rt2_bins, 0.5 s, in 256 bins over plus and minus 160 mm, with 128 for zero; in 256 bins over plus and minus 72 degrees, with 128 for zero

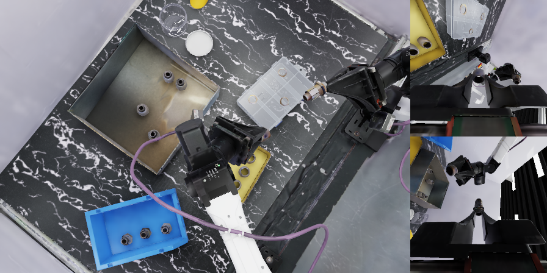R 178 -150 327, 37 93 3, -38 12 92, 18. L 243 3 235, -10 -77 -63, 24 -63 74, 33. Camera 274 166 1027, 8 -11 -99, -80 -59 0

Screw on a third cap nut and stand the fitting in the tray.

0 135 130 130 129 128 123 255 127 99 173 128 199 148 255
